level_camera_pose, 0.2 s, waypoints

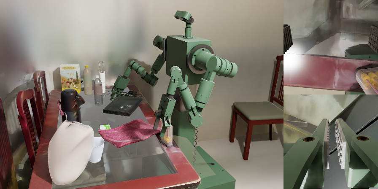R -239 811 2117, -49 87 7, 76 38 53, 8. L 90 725 1366, -26 96 -9, -32 0 95, 85. Camera 878, 0 34 94, 100 0 0
R440703779451587507576538553008 L523681591474596491468500595085

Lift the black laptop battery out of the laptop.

R441703779448585511572536559010
